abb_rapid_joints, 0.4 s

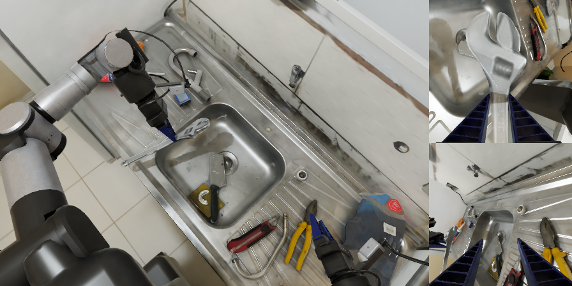R joints -21 -27 -4 -110 -74 69 -78, 452 -87 152, 53 76 -38, 31 -59 -74, 54. L joints -17 76 -2 -76 118 93 117, 325 352 135, 8 -70 -71, -37 -68 63, 30. Camera 197 30 925, 24 27 -93, 75 -67 0
T_ROB_R: MoveAbsJ [-20.6,-26.8,-4.4,-110.2,-73.8,68.8,-77.6], vmax, fine, tool0;
T_ROB_R: g_MoveTo 54.3;
T_ROB_L: MoveAbsJ [-16.6,75.6,-1.6,-76.1,118.1,92.8,116.7], vmax, fine, tool0;
T_ROB_L: g_MoveTo 29.7;

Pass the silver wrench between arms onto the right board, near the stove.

T_ROB_R: MoveAbsJ [-23.1,-25.2,-4.7,-102.9,-83.1,72.2,-78.9], vmax, fine, tool0;
T_ROB_R: g_MoveTo 53.8;
T_ROB_L: MoveAbsJ [-16.1,70.1,-2.4,-77.9,125.9,87.0,108.9], vmax, fine, tool0;
T_ROB_L: g_MoveTo 0.0;
